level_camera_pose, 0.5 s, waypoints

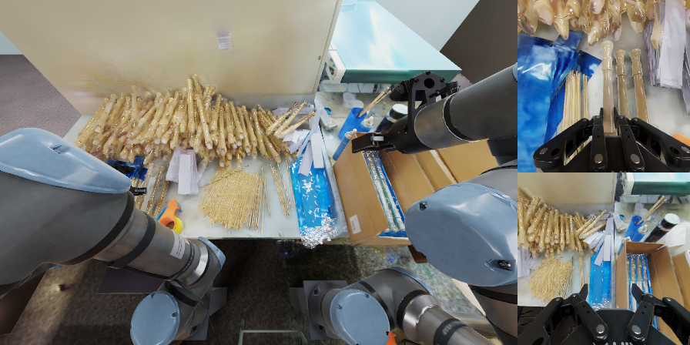R 297 351 299, -1 89 46, 100 0 3, 87. L -540 718 348, -2 93 37, 100 0 5, 22. Camera 761, 0 84 54, 100 0 0
R574588325499589546600500503087 L365679337498593537600500505022

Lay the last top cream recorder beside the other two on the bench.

R574588325499589546600500503088 L365680337498593536600500505000
